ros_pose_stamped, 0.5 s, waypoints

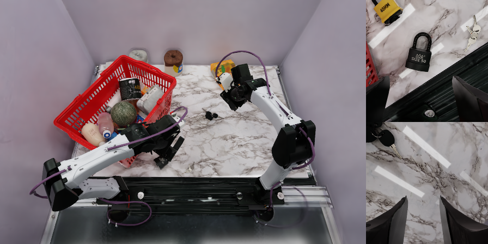R 396 -212 147, 46 10 -88, 65 -71 25, 41. L 163 107 162, 40 -28 -88, -60 -80 -2, 81. Camera -147 38 932, 49 -1 -87, 0 -100 1
right_pose: {position: {x: 0.3958, y: -0.2118, z: 0.1466}, orientation: {x: 0.894, y: 0.377, z: 0.237, w: 0.043}}
right_gripper: {position: 0.0411}
left_pose: {position: {x: 0.1633, y: 0.1068, z: 0.1616}, orientation: {x: 0.918, y: -0.308, z: 0.239, w: 0.070}}
left_gripper: {position: 0.0807}

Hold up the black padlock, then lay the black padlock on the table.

right_pose: {position: {x: 0.4017, y: -0.1719, z: 0.0993}, orientation: {x: 0.827, y: 0.551, z: 0.106, w: 0.028}}
right_gripper: {position: 0.0400}
left_pose: {position: {x: 0.1488, y: 0.1333, z: 0.0826}, orientation: {x: 0.899, y: -0.404, z: 0.153, w: 0.065}}
left_gripper: {position: 0.0803}
